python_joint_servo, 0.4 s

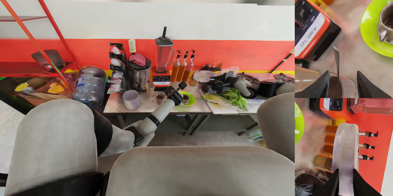R joints -20 96 -29 -113 -13 -16 5, 548 -347 309, 84 38 -39, 35 16 92, 17. L joints -8 -11 -45 -91 -33 59 -5, 590 -135 155, 77 -22 -60, -57 -65 -50, 35. Torso joints 691. Base. Camera 66 60 636, 70 -1 -71, -1 -100 1
right.servo_j([-0.352, 1.682, -0.511, -1.965, -0.218, -0.286, 0.090])
right.gripper.move(0.017)
left.servo_j([-0.132, -0.201, -0.790, -1.591, -0.578, 1.037, -0.080])
left.gripper.move(0.035)
torso.move(0.691)
base.move(0.000, 0.000, 0.000)

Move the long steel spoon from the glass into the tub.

right.gripper.move(0.000)
left.servo_j([-0.144, -0.252, -0.745, -1.478, -0.587, 0.949, -0.080])
